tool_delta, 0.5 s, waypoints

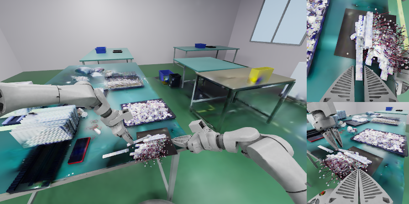R 113 511 470, -61 58 54, 66 0 75, 0. L -130 566 522, 38 92 14, 34 0 -94, 26. Base. Camera 598, 0 50 87, 100 0 0

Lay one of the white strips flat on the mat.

R500499500501500500500 L495502511501500500501
